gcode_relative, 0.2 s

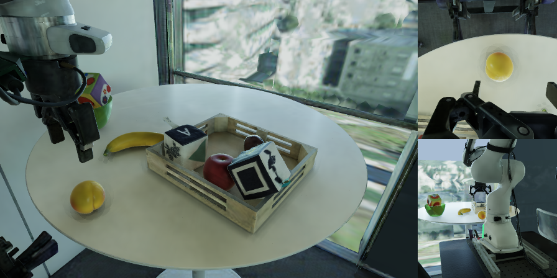R 346 -7 129, -2 1 -100, 4 100 1, 88. Camera 159 -417 382, 72 48 -50, 57 -82 3

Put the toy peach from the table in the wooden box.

G91 G1 X-0.6 Y-1.4 Z-6.1 A-0.1 B-0.1 C0.0 S87.6
